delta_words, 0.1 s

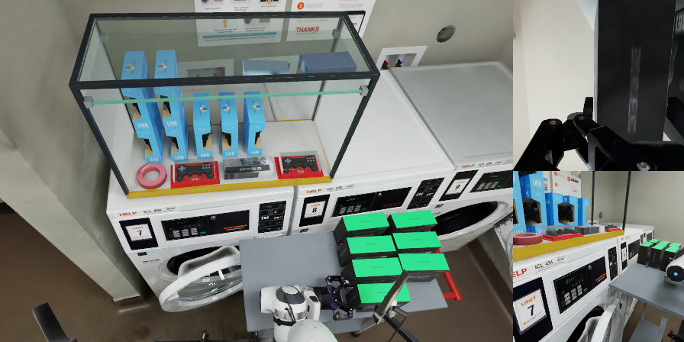R 426 1130 291, 99 12 8, -8 1 100, 74. Camera 1028, 5 81 58, 100 -7 0

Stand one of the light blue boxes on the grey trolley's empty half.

R left 17 down 1 near 6 cw 2 tipleft 1 close 1
